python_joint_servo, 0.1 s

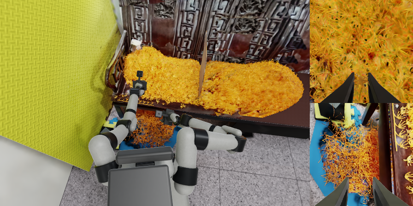R joints -21 68 -54 -127 9 22 -18, 377 -93 87, 35 55 -76, 93 -24 26, 32. L joints -24 -20 2 -52 -12 29 -4, 683 25 84, 76 -20 -62, -23 -97 3, 18. Camera -135 -32 1227, 48 -2 -88, -7 -100 -2
right.servo_j([-0.359, 1.190, -0.950, -2.215, 0.164, 0.386, -0.315])
right.gripper.move(0.032)
left.servo_j([-0.420, -0.349, 0.029, -0.905, -0.202, 0.507, -0.073])
left.gripper.move(0.018)

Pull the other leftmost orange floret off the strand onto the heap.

right.servo_j([-0.361, 1.215, -0.951, -2.229, 0.173, 0.372, -0.316])
right.gripper.move(0.034)
left.servo_j([-0.436, -0.359, 0.048, -0.869, -0.214, 0.481, -0.085])
left.gripper.move(0.000)
